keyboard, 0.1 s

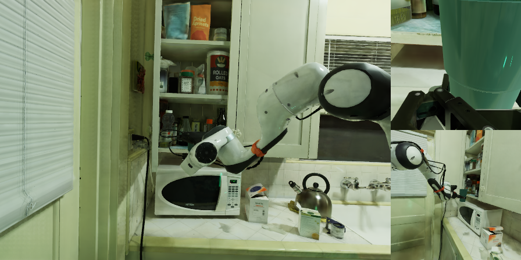R 9 172 930, -9 22 97, 100 0 9, 75. Camera 511, 0 4 100, 100 -4 0

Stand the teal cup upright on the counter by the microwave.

> d4 f29 s5 e1 x41
